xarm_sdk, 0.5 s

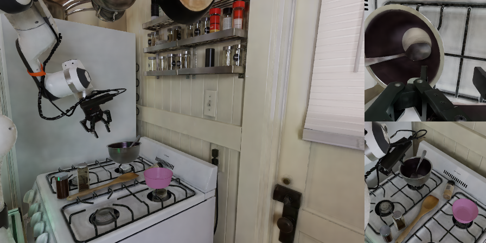R 431 356 217, 33 -6 -94, -94 -4 -33, 57. Camera 77 -646 463, 64 75 -18, 76 -64 2
arm.set_servo_cartesian([430.8, 355.9, 216.7, -160.9, -4.3, -89.0])
arm.set_gripper_position(561)

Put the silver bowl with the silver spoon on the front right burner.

arm.set_servo_cartesian([441.0, 359.3, 187.4, -161.1, -4.9, -89.4])
arm.set_gripper_position(357)
